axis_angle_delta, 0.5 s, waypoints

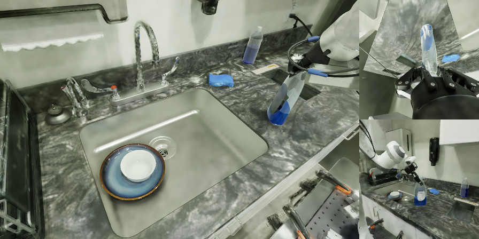R 435 -102 185, 38 -43 -82, 74 67 -1, 34. Camera 253 533 479, 54 -47 -70, -60 -80 7

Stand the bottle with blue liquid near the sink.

position: -0.4 0.1 -0.2; rotation: 0.08 -0.82 -0.57 0.3; gripper: 0.0
